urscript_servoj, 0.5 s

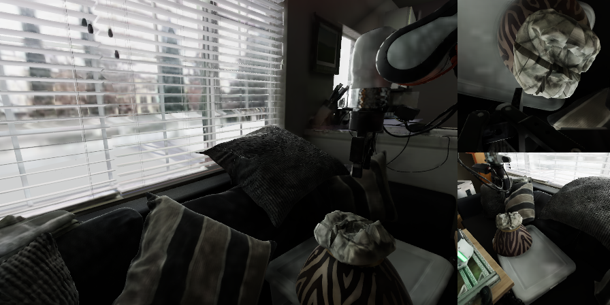R joints -16 -32 25 -160 16 129 -6, 345 49 544, 0 1 -100, -1 100 1, 88. Camera 212 701 732, 67 -71 -21, -73 -68 -3
servoj([-0.2729, -0.5619, 0.4333, -2.7851, 0.2860, 2.2464, -0.0979])
rq_move(0)

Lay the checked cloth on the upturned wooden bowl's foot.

halt
